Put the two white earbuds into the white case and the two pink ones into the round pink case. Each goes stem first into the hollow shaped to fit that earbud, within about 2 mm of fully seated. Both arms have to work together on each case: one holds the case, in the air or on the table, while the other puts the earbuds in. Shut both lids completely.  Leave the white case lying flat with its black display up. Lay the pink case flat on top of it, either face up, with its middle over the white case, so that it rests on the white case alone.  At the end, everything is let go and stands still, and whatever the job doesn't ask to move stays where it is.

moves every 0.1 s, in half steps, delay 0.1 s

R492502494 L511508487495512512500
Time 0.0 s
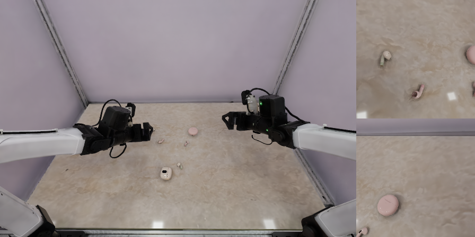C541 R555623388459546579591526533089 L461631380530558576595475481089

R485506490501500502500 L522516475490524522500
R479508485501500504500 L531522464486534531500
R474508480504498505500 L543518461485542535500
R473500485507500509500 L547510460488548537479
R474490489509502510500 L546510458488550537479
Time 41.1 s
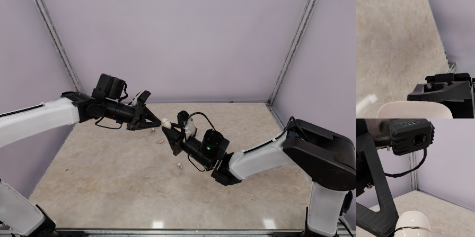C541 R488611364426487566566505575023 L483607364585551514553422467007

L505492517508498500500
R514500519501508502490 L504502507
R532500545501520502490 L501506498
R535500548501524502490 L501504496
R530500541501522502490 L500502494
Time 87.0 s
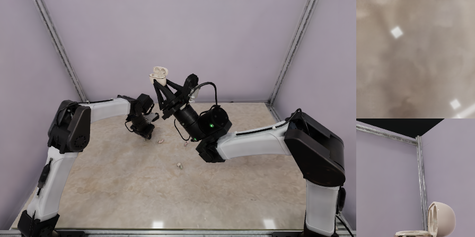C541 R486566365439438549559505580023 L459668402513597521583501444017

L514440446521538488490
L516444448521538488490
L520448461523536485490
L521452471523532485490
L521450488523524485490
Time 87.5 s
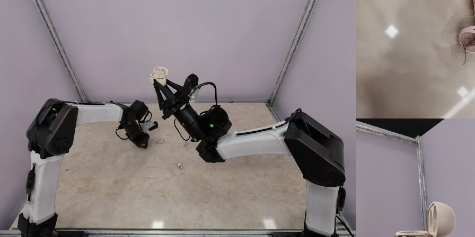C541 R486566365439438549559505580023 L456668387518597517571499429017

L524458504523516487490
L524468512521512488490
L523474514520508488490
L521480515518506491490
L520482511516506491490
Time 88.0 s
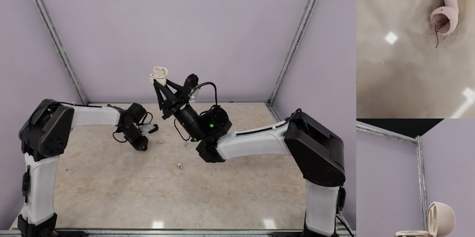C541 R486566365439438549559505580023 L457668386522596519566500425017

L517488510512506492490
L516494506513504494490
L514500504511504495490
L513500502509504495490
L511500501507504496490
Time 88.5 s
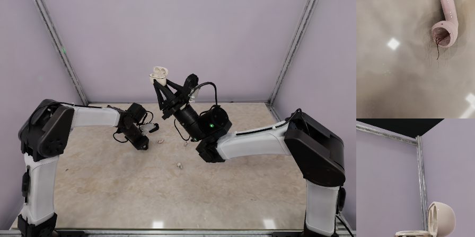C541 R486566365439438549559505580023 L458668387524595522565501424017

L510500499505504496490
L510500497505504496490
L510500497505504496490
L510500497505504496490
L507500496506504498490
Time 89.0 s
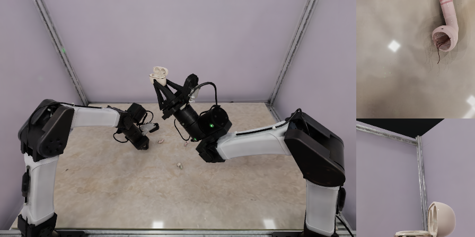C541 R486566365439438549559505580023 L458668388525594523565502424017

L507500496
L505500495
L503500495
L500500494
L498500494
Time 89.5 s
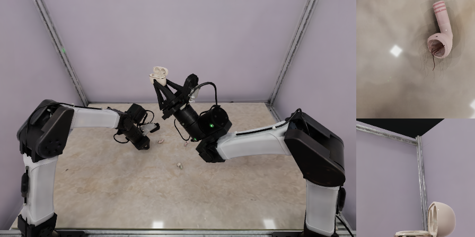C541 R486566365439438549559505580023 L459668388526593525564503423017

L498500494
L498500494498500501514
L498500494498500501511
L498500494498500501510
L493500498
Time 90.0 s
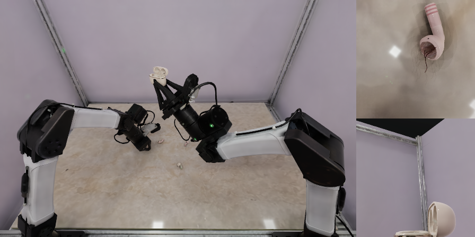C541 R486566365439438549559505580023 L460668387527593525564502423028

L491500498
L491500498
L488482493
L484464488
R500498500501502502490 L484448486495494505500
R499496498 L484436486492490509500
R499496498 L486436494496490507500
R499490496 L494428508496482514500
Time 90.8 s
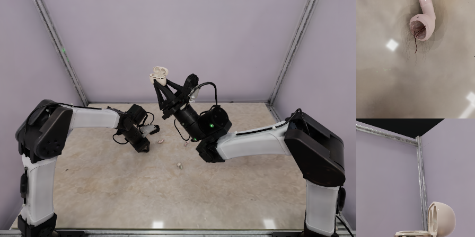C541 R486566365439438549559506580023 L459667383523595519563500422028

R498484494499504504490 L498424521494472523500
R498478492500506506490 L502422530490464530500
R497472488500506508490 L499444527483458536500
R497466488503506510490 L481476507473454545500
R499462490505508509490 L467488495469452551500
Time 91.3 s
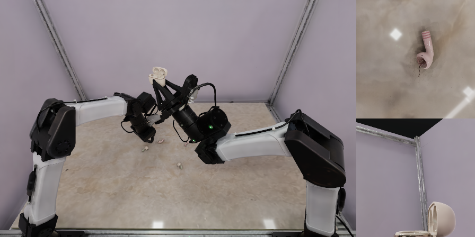C541 R485565364441437551560508580023 L465657389511598516572503431028

R500468494504506507490 L461486488478462540500
R501476498504506505490 L458480485485472529500
R502482499503504503490 L455476480491480521500
R500482500503504503490 L465472493498486515500
R499482498 L477472507505488509500
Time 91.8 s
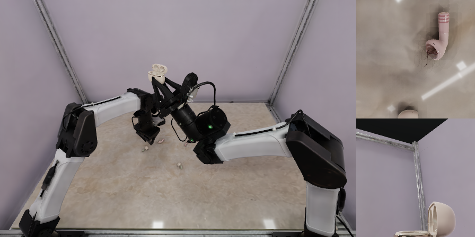C541 R485563363443436551561509579023 L463658386495600504579507439028

R499482498 L482476511506490507500
R499486498 L484478511505492505500
R498496499 L488484510505494503500
L491490507
R498504501 L497494503
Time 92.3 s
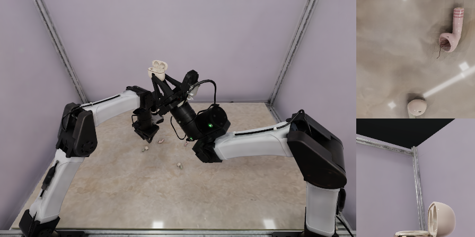C541 R486560363445434551562508578023 L461656387492599506581511442028

R498504501 L501494502
R498504501 L503494503
R498504501 L503496503
L502496501
L502496501
L502496501
